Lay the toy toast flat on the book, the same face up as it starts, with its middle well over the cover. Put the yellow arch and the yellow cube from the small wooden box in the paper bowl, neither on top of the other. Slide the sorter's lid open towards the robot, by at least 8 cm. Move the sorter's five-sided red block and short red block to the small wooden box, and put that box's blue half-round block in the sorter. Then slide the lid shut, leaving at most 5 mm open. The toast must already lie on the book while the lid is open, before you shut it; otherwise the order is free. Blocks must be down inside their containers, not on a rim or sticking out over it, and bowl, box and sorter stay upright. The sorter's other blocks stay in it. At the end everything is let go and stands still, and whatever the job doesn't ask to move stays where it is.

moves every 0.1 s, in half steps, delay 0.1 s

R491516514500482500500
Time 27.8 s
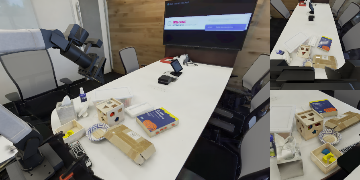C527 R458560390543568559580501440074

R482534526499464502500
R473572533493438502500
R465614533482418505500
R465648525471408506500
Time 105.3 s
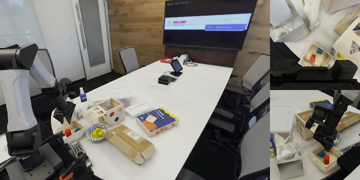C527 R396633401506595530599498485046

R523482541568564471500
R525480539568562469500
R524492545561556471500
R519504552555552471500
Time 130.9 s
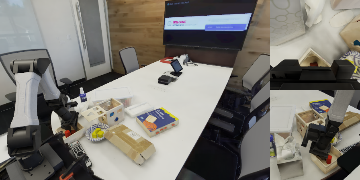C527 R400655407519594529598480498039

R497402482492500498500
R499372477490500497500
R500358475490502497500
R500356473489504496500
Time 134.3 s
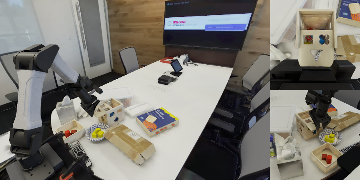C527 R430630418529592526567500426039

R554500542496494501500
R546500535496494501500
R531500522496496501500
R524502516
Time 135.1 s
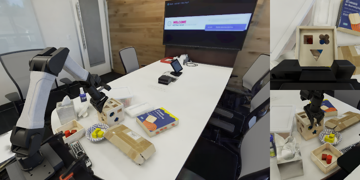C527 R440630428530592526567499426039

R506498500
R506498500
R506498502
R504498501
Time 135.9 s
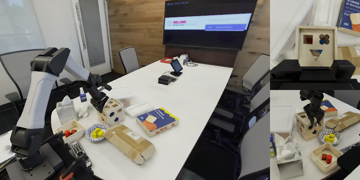C527 R440631428528593525569499427039

R494498494
R485496487
R466470466500500500535
R450442447500500500535
R441398435499502497522
R433362439501502498500
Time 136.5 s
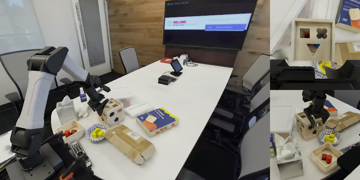C527 R437629421527594521569496428075

R444370464507504498500
R458398474509504499500
R474450475
R482482478
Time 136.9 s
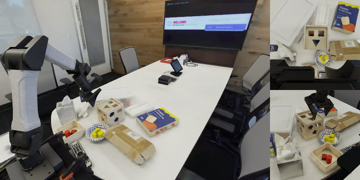C527 R431610418528592527570500428074

R486492483
R487490488
R488490492
R488490492
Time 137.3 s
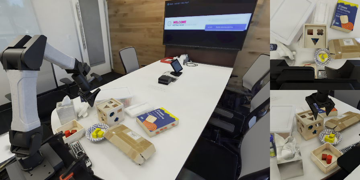C527 R430609417528593525569499428074

R490490493
R495492494
R501494498
hold
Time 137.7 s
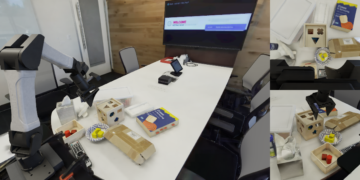C527 R429608416529592526568499427074

hold
hold
hold
hold
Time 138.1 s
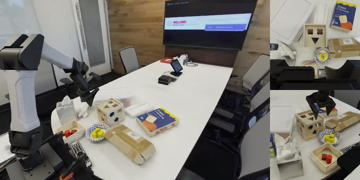C527 R429608416529592526568499427074

hold
hold
hold
hold
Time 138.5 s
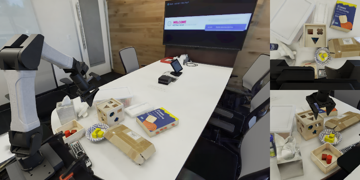C527 R429608416529592526568499427074

hold
hold
hold
hold
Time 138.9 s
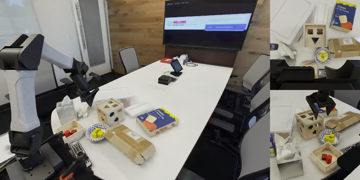C527 R429608416529592526568499427074

done
